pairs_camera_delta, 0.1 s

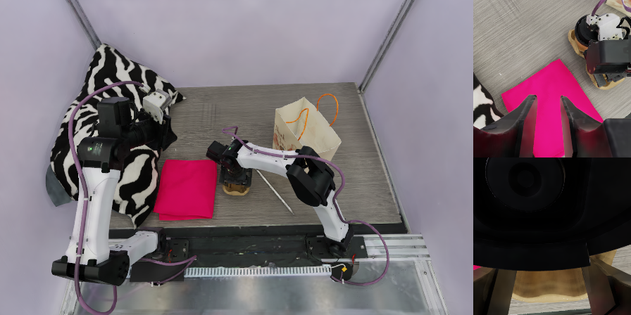R -1 101 1000, 8 27 96, 99 10 -11, 62. L -192 -69 753, 50 -33 80, 82 48 -31, 24. Camera 952, -3 -50 -87

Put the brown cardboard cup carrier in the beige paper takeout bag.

R: position x=-1 y=-14 z=-25 rotation rx=+1.6 ry=+0.2 rz=-0.2 grip=+25 | L: position x=+0 y=+0 z=+0 grip=-1
